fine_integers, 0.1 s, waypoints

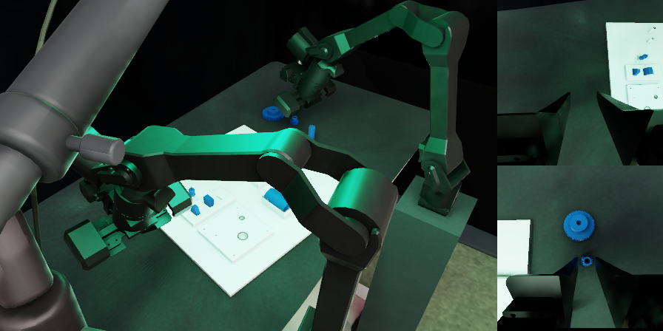R 419 -331 42, 42 -9 -90, -19 -98 0, 26. L 364 281 128, 43 -9 -90, -19 -98 1, 40. Camera -68 533 652, 46 -62 -63, -80 -60 0
41907,-33058,4185,30059,-2955,6852,2576,36429,28124,12780,29948,-2761,6964,3968

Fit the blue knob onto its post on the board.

41911,-33053,4204,30043,-3069,6953,2601,33829,30654,13329,29949,-2926,7483,3951
